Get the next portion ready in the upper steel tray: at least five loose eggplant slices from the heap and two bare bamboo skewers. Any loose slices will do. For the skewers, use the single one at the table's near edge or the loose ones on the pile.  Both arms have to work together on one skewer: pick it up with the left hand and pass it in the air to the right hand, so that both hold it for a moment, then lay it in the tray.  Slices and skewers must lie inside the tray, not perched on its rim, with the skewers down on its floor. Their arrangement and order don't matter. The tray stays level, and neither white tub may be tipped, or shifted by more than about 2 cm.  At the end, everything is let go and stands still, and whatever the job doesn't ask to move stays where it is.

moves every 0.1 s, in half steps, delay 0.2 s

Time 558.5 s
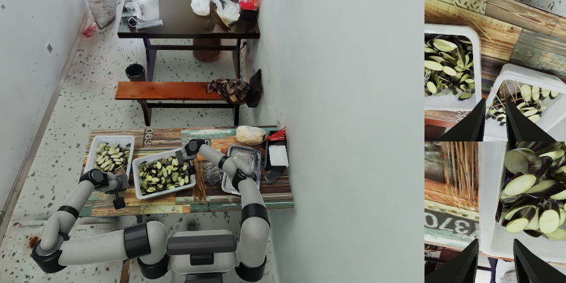C559 R464798404491594533407504463035e533720340 L398771349495598518405501468020e396678270

R459516488
R488508493
R498502498
hold
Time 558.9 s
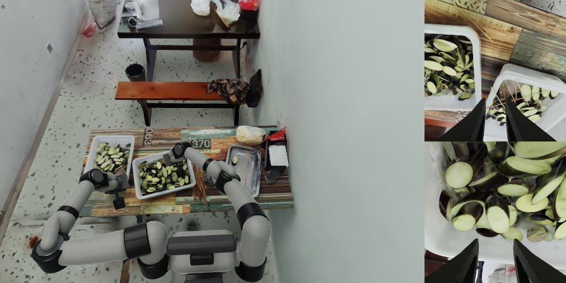C559 R451801401489594533409504458035e518720338 L398771349495598518405501468020e396678270

hold
hold
R500504498
hold
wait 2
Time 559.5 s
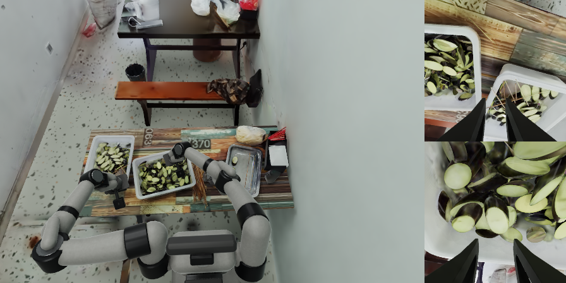C559 R451801401489594532409503459035e518721338 L398771349495598518405501468020e396678270

hold
R496514498500492500500
R492528494502484500500
R495522490500488500500
R492518492
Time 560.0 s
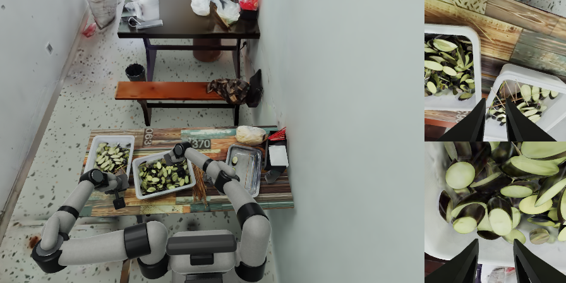C559 R451803402487594533410503456035e517721338 L398771349495598518405501468020e396678270

R496520498
R496516496
R494510496
R494508500
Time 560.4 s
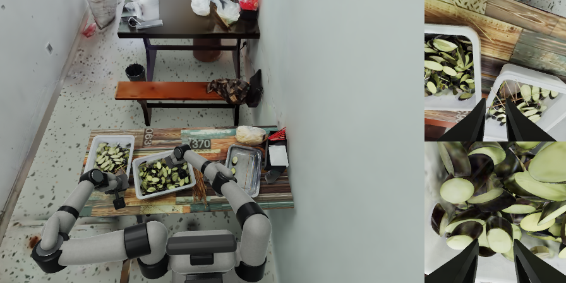C559 R451808401487594532412504453035e515722337 L398771349495598518405501468020e396678270

R496506500500502500494
R498504500500502500494
R500504500500500500488
R504504502500500498488
